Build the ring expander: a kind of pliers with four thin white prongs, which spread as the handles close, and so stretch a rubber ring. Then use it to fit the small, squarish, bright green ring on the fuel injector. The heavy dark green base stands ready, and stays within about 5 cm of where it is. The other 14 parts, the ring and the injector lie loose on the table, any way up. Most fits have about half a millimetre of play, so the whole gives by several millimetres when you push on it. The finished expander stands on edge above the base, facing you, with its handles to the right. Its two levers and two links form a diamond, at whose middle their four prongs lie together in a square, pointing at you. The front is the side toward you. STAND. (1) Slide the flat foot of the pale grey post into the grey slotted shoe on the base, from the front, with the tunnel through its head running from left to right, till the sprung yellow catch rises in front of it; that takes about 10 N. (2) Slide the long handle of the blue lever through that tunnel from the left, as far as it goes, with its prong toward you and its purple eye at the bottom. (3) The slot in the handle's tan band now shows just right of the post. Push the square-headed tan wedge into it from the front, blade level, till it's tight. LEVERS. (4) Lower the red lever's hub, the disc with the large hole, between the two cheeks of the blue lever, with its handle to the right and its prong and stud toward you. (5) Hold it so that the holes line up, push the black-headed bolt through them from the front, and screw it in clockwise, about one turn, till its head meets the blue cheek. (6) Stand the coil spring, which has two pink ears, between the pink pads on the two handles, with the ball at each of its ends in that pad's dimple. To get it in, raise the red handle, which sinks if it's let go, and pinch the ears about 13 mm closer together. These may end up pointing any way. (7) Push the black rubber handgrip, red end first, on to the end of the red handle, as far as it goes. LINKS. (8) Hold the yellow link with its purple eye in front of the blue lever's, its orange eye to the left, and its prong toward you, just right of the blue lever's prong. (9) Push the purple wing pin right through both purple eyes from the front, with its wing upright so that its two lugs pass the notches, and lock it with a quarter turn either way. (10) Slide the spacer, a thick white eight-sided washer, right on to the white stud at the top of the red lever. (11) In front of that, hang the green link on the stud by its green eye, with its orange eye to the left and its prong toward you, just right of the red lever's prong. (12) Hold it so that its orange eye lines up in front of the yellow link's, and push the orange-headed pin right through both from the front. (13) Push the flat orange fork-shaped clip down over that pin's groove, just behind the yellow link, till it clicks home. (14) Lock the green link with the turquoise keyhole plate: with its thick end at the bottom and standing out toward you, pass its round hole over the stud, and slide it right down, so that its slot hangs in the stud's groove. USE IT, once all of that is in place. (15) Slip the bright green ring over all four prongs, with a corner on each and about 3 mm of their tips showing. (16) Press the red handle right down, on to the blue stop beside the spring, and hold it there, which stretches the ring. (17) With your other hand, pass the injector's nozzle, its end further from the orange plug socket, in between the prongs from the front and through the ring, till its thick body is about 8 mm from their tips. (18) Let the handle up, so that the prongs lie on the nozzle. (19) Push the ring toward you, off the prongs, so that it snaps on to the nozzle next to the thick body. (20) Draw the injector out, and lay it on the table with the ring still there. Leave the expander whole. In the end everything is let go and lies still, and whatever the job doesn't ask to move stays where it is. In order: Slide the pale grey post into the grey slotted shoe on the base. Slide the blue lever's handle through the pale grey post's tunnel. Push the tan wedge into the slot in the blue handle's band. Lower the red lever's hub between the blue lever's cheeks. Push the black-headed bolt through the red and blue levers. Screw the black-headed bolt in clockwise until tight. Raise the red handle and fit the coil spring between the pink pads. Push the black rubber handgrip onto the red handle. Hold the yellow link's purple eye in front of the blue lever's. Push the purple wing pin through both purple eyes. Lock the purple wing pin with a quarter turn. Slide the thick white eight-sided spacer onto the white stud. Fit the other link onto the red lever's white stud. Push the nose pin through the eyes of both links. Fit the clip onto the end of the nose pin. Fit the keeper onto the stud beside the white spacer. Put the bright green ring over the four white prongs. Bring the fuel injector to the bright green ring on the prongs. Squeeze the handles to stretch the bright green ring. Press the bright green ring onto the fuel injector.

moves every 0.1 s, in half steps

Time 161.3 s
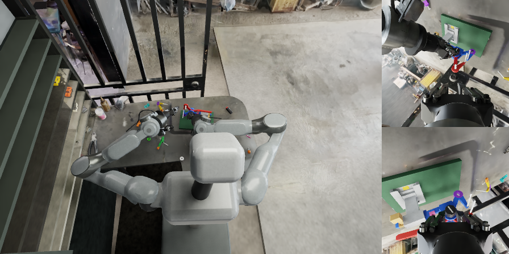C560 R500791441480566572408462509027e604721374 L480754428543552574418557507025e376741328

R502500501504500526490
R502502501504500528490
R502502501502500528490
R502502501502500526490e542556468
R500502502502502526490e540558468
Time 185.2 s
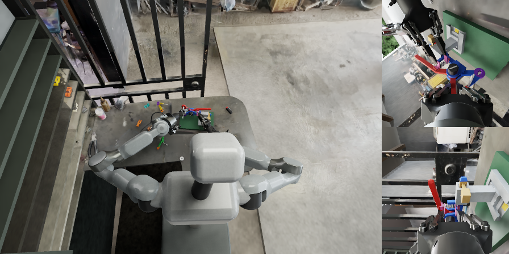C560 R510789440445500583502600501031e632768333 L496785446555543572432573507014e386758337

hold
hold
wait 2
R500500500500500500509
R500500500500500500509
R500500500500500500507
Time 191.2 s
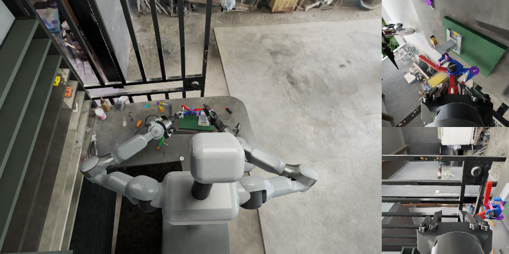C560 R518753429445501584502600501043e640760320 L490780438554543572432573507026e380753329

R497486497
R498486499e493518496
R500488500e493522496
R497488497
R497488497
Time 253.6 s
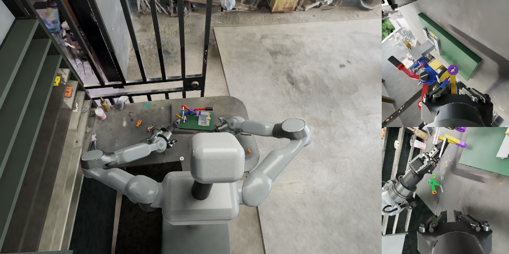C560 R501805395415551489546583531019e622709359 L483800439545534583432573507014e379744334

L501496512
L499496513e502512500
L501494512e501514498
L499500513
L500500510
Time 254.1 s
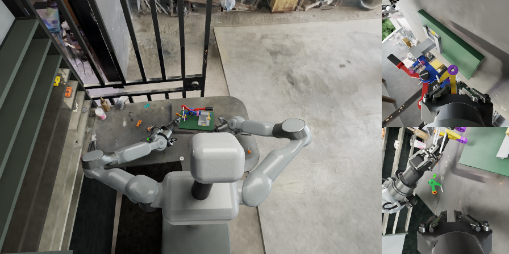C560 R501805395415551489546583531019e622709359 L483800441545534583432573507014e380746334

L497500507
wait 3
L499496504
L499494506
L499492506502500501490
L498490509
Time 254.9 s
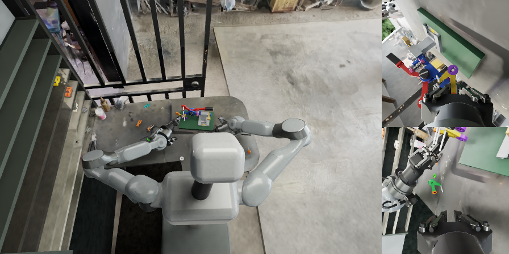C560 R501805395415551489546583531019e622709359 L483799443545533583432573507014e380746335

L498490509
L498490509
L500490508
L500492508
L499492506
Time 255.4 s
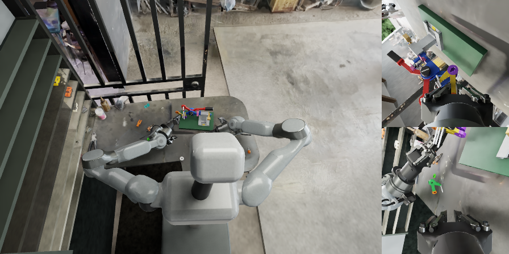C560 R501805395415551489546583531019e622709359 L483797444545533583432573508014e380746335

L497494507
L496494509e499508494
L496494507e499508494
L497498503
L496502501
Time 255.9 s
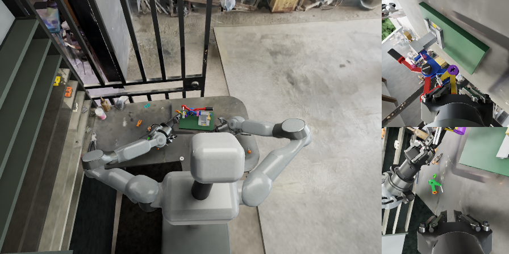C560 R501805395415551489546583531019e622709359 L483796445545533583432573508014e380746335

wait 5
R500502500500502498500e501500498
R502506500503502495500e503500497
R503510497504502491500e507500494
R508516498505502486500e508500492
R510516498506502482500e510502489
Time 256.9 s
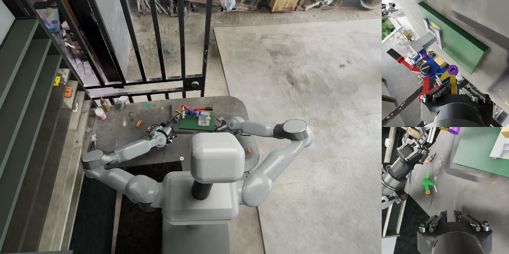C560 R503809395420559492554578533019e624709357 L482796445545533583432573508014e380746334

R516518498510502479500e513502487
R520516499511502477500e515502484
R529516499513502474500e516502482
R533512500514502472500e518502481
R540508505515502470500e518502479
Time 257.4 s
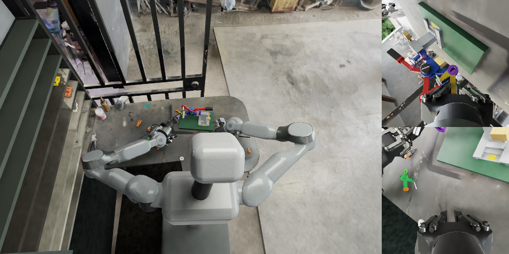C560 R512815397437578502572557539019e627709353 L482796445545533583432573508014e380746334

R545502506518502471500e518502479
R549496509518504471500e517504477
R556492512517504469500e518504479
R555484514518504471500e516504480
R555480514518504473500e516504480
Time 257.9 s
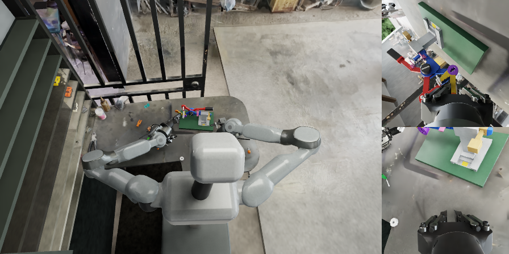C560 R527814401462591518586527543019e631710349 L482796445545533583432572508014e380746334

R554478512519504475500e516504480
R550476513517504477500e514502482
R546474512514504482500e511502485
R537476510513504485500e509502488
R528482506509502488500e506502490
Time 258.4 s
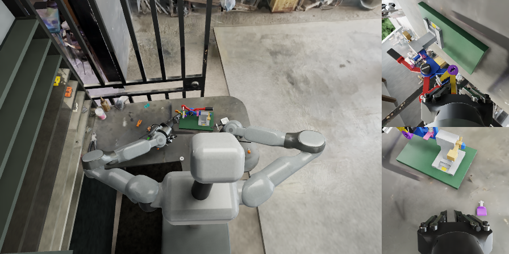C560 R540809405480593532591505542019e634710345 L482796445545533583432572508014e380746334

R513488501505500495500e503502495
R506496499e503502497
hold
hold
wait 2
R508504500503500493500e492492510
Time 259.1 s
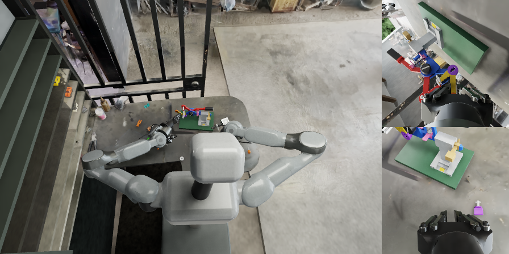C560 R542808405482593533591502542019e633710345 L482796445545533583432572508014e380746334

R529510508507502478500e474476529
R550512513512504462500e454458548
R564506512514504454500e439446555
R564496510514502456500e438446550
R545492506511500469500e454462533
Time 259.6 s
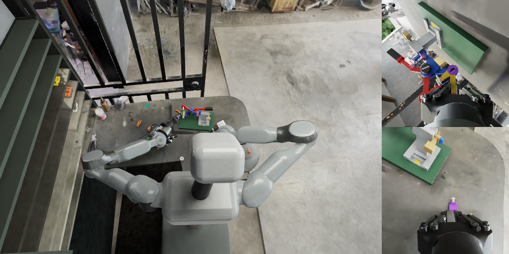C560 R557809408514589544588468536019e624701354 L482796445545533583432572508014e380746334

R517494502505500486500e477482516
hold
hold
hold
hold
R503512503500500500520
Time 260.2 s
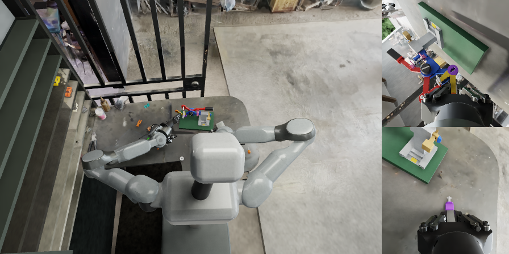C560 R558809409517588545587465535022e622699356 L482796445545533583432572508014e380746334

R504522509500500500520
R507528513498502500514 L498500500
R504520509e486494509
R504520509e486492509
R506522515
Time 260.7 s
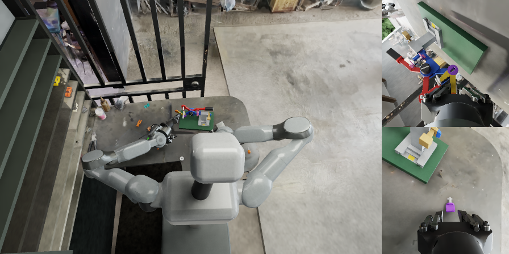C560 R559813410517588544587465535039e620699357 L482796445544533583431572508014e380746334

R508526517
R507524511
R506520507
R503512505
R500506502e493494506
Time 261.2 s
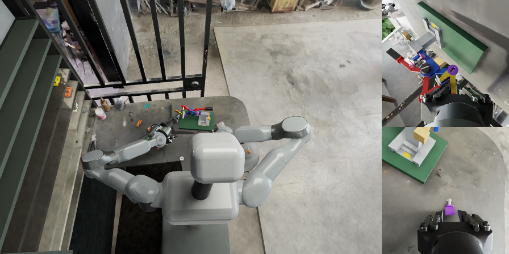C560 R560818413517588544587465535039e619701359 L482796445544533583431572508014e380746334

R499502502500502500461e493492504
R500500502500500500461
R501500504500500500473
R500500502500500500478
R500500500500500500478
R500500500500500500478
R500488500
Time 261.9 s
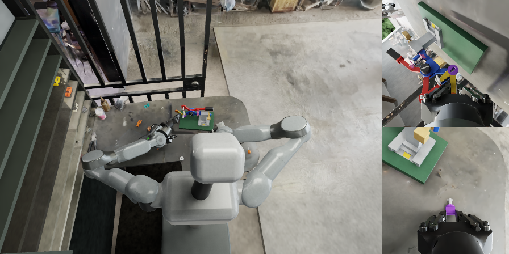C560 R560818413518588544587465535023e619700359 L482796445544533583431572508014e380746334

R500476500
R499468502
R498468500
R498468500
R500478500e494474491
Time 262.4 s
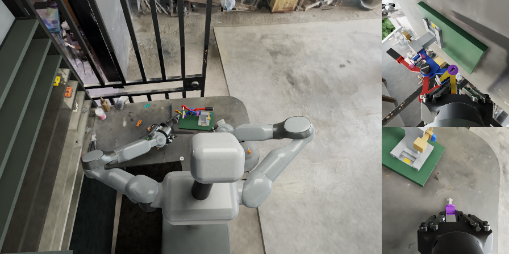C560 R560812413518588544587465534023e620697356 L482796445544533583431572508014e380746334

R500478502e492470492
R500474500
R498468500
R498468500
R499468502
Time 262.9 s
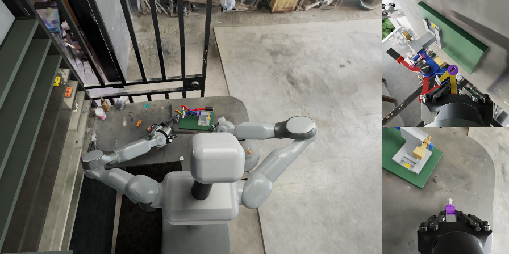C560 R560805413518588544587465535023e619691354 L482796445544533583431572508014e380746334

R498468500e494468485
R498472500e492466485
R500470502
R500472500
R500474500
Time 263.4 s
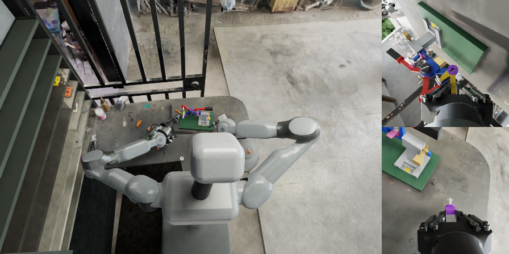C560 R560798413518588544587465535023e619686350 L482796445544533583431572508014e380747334

R500474500 Le501510494
R500476500e490470484 Le501510494
R498478500e486466485
R500480502
R500484500
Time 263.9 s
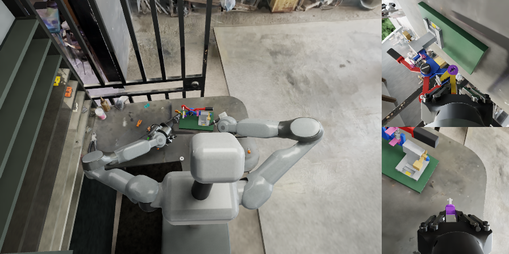C560 R560793413518588544587465534023e617681347 L482796445545533583432573508014e380748334

R500486500
R500486500e489474488
R500490500e485472489
R503490503
R500490500
